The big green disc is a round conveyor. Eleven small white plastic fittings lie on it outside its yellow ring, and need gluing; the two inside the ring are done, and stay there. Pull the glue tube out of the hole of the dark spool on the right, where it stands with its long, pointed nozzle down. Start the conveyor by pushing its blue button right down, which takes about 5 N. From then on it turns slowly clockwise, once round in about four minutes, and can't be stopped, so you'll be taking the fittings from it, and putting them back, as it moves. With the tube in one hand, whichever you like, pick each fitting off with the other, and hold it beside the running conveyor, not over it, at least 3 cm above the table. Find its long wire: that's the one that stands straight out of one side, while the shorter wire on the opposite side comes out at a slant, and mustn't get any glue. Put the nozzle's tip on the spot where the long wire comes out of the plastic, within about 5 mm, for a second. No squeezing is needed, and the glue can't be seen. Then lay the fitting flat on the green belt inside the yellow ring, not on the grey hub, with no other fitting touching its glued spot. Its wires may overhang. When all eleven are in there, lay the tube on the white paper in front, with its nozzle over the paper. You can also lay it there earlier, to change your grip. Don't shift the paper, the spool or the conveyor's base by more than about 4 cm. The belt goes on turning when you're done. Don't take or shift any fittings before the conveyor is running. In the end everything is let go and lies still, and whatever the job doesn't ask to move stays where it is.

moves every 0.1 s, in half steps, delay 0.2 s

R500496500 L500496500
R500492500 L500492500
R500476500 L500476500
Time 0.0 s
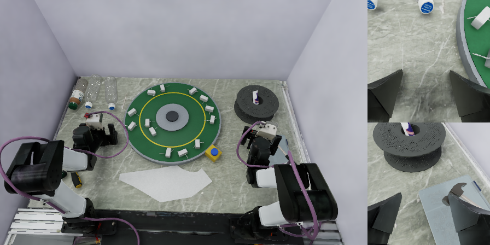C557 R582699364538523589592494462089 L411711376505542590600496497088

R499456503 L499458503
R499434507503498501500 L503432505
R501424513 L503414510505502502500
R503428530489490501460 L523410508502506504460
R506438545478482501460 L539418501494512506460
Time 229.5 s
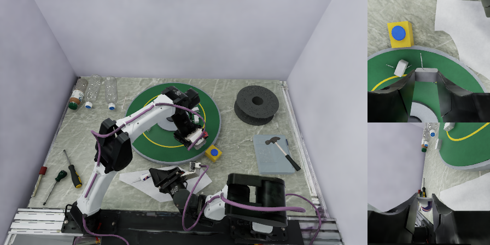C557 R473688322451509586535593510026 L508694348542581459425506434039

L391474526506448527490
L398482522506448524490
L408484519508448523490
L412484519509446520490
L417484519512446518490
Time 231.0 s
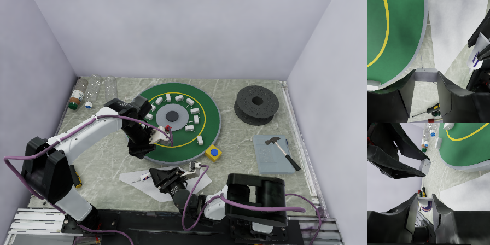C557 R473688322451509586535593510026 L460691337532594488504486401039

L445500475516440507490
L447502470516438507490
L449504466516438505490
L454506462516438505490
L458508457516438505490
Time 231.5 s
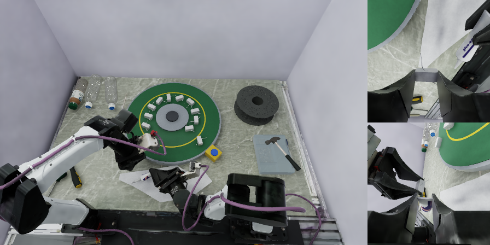C557 R473688322451509586535593510026 L450692326529596501535490407039

L464508451515438503490
L470510450515442503490
L479506470513452502490
L489506476513452502490
L498508480511452503490
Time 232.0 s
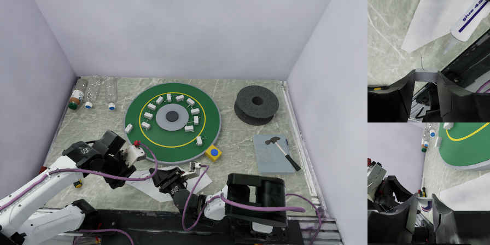C557 R473688322451509586535593510026 L442695312527595515562495422039

L501510486509460504490
L510504501508468502490
L516502516508474502490
L521502521509480504490
L524500523511486503490
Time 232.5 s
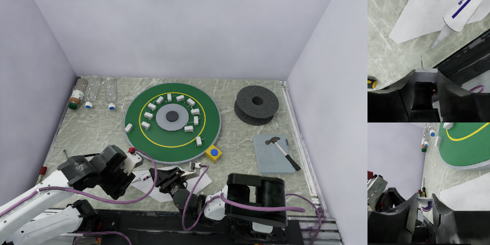C557 R473688322451509586535593510026 L443696305524595520575495434039

L524498528512488500490
L524496530513488499490
L526494531513490499490
L528492530513492499490
L526492531513492499490
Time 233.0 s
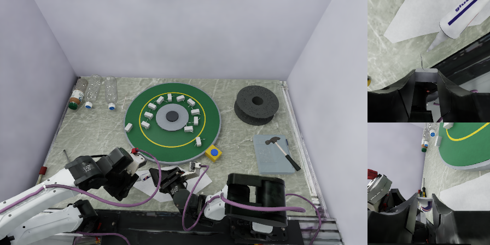C557 R473688322451509586535593510026 L446698304521596519578495437039

L521488534514492497490
L519486535516492496490
L517484534516494496490
L516484532516494496490
L516484532514494497490
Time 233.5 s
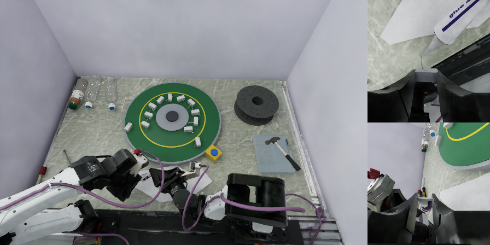C557 R473688322451509586535593510026 L447699304520596519578496438039

L514484533515494498490
L514484529512496498490
L512488521511496499490
L506494511506498499490
hold
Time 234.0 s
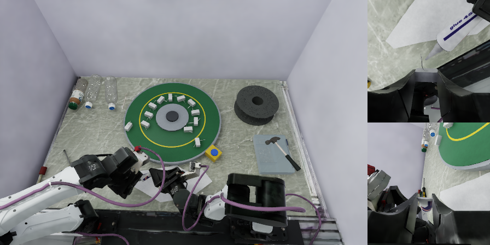C557 R473688322451509586535593510026 L449697307521595524580498440039

hold
hold
hold
L504502503
L509504504
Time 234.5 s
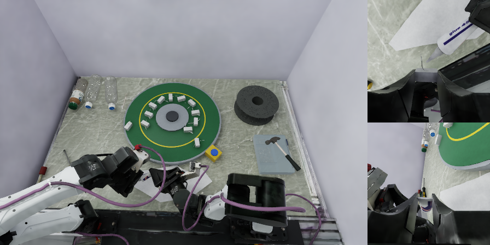C557 R473688322451509586535593510026 L449697308521594526580499440039

L513504507
L516504509
L519502510
L516500507
L512498505
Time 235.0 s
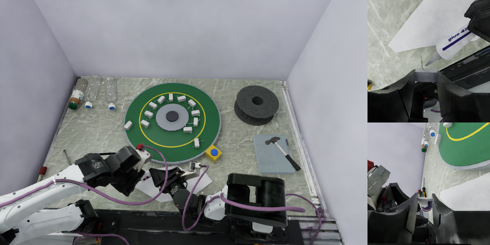C557 R473688322451509586535593510026 L450698309519595526580500440039

L506498503
L503498501
hold
hold
hold
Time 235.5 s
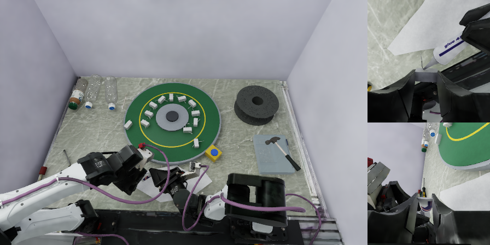C557 R473688322451509586535593510026 L452698310520594526580499440039

hold
hold
hold
hold
hold
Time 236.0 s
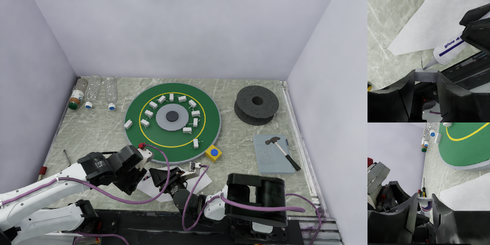C557 R473688322451509586535593510026 L452698310520594526580499440039

hold
hold
hold
hold
hold
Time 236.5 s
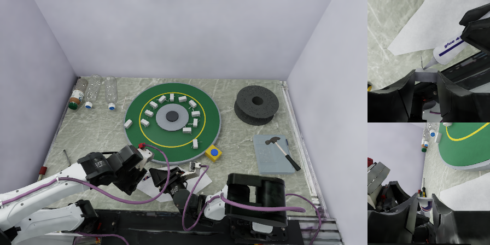C557 R473688322451509586535593510026 L452698310520594526580499440039

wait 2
L496500497
L491500496
L466500489
L443502479
L425508475498504501490
L412518473492508507490
L435522497491518509490
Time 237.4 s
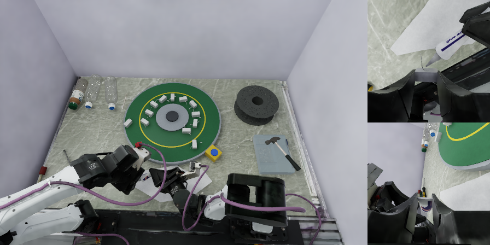C557 R473688322451509586535593510026 L450695310524592530580498441039

L459524520489528509490
L486522544491536505490
L503518564494540501490
L523506579502542495490
L533496589508542489490
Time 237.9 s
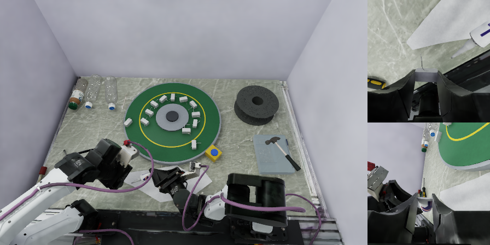C557 R473688322451509586535593510026 L439697314522594527577499437039

L540490590510542485490
L541492587508540486490
L544496583507538487490
L546496580507536487490
L549496576508536486490
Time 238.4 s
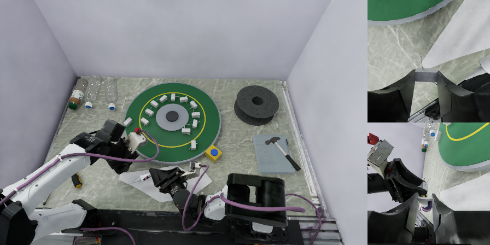C557 R473688322451509586535593510026 L443697329528593523565499424039

L550496575508534486490
L553498571508534486490
L556498569507532487490
L559498566507532487490
L563498561506532485490
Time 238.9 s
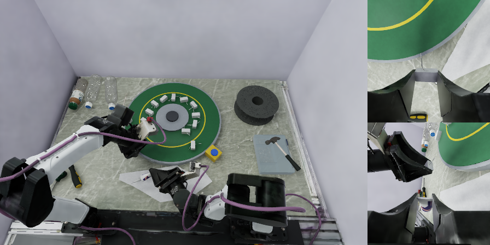C557 R473688322451509586535593510026 L453697345537591521547501412039

L570498557506534485490
L575500553506534485490
L582500549507534487490
L586500544508534486490
L580508538508534486490
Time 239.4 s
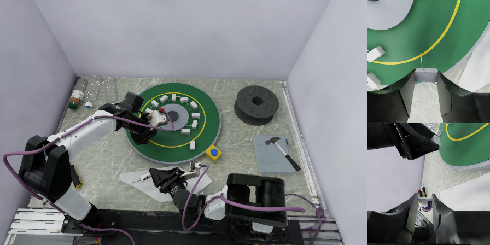C557 R473688322451509586535593510026 L462696358543588519535503406039

L575516532507532484490
L554532518505526488490
L537542509501520490490
L523544501500516491490
L516548496498512492490
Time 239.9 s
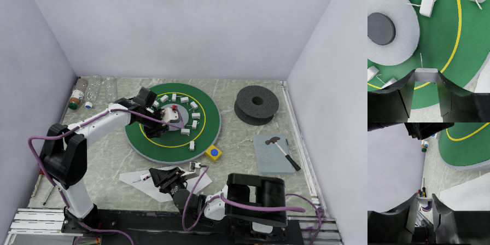C557 R473688322451509586535593510026 L475699367550585517519508402039

L509546488496510493490
L505546484493508495490
L505538484493508495490
L503532485493506495490
L502530483494506497490
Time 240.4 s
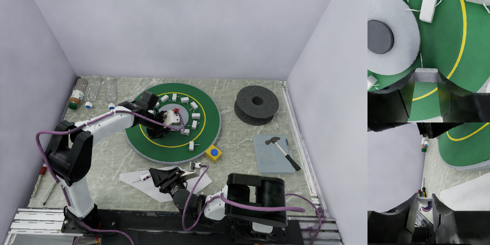C557 R473688322451509586535593510026 L477704369552583517516510402039

L499528482492506498490
L499526482492506498490
L499526482492506498490
L498524480492506498490
L497524481492506498490
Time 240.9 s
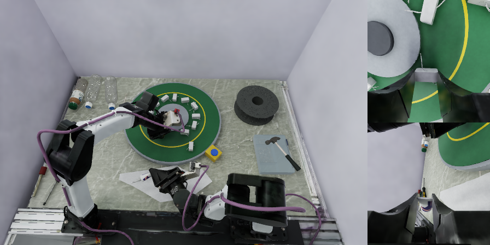C557 R473688322451509586535593510026 L478705369553583518516511402039

L495522482492504498490
L497514490494504497490
L500504496496502497516
L500502496498502496516
L498504496497500499515
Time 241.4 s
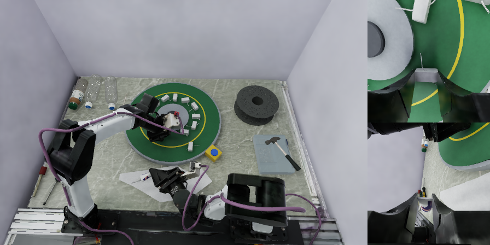C557 R473688322451509586535593510026 L478707367554583514513508401039

L496506493
L496498493
L496490493
L496462493
L495434496
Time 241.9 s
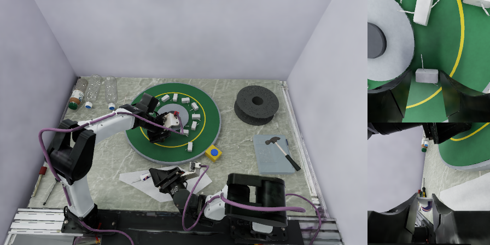C557 R473688322451509586535593510026 L478707368555582514513509401053

L497414499498496501500
L501400506502494499500
L507414505500478500500
L513428502496464502500
L521440505496448505510
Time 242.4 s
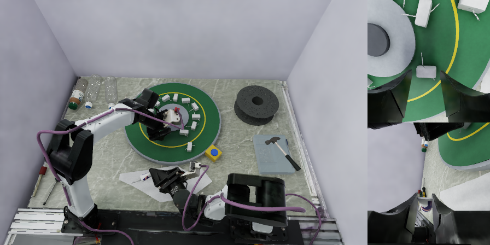C557 R473688322451509586535593510026 L478701367554584511513505401053

L526444511495440507510
L532448517498434508508
L529458523498430508500
L525474525497428506500
L521488522495428507500
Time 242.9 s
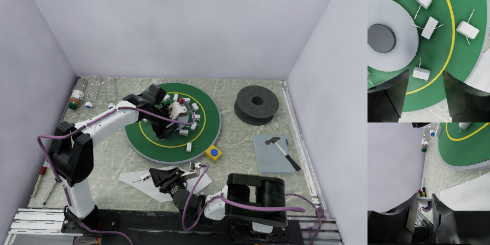C557 R473688322451509586535593510026 L484694367549585519536500407063

L521490522497426506500
L525486525500426504500
L529482527504426503500
L529484527506426499500
L524486528508426498500
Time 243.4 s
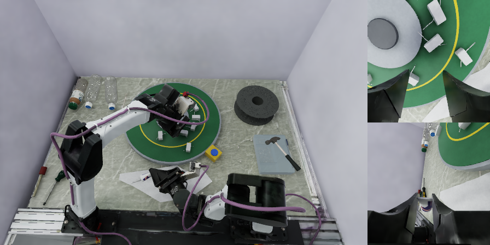C557 R473688322451509586535593510026 L491695368538588529567496426063

L522488527508430498500
L515484528511442499500
L511484528512448498500
L505486525512452498500
L505488525513456499500
